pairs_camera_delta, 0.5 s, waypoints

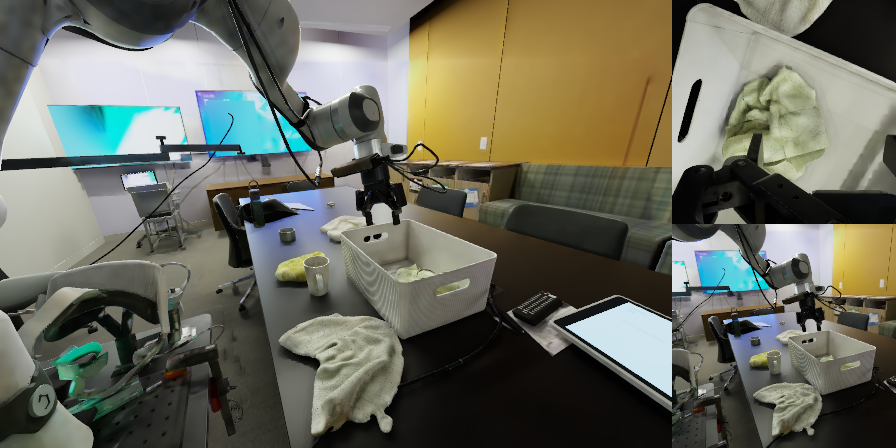R 126 4 657, 16 98 11, -64 2 77, 89. Camera 445, -5 -95 -30

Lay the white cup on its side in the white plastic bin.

position x=-58 y=+11 z=+19 rotation rx=-24.3 ry=-27.3 rz=-8.2 grip=+1
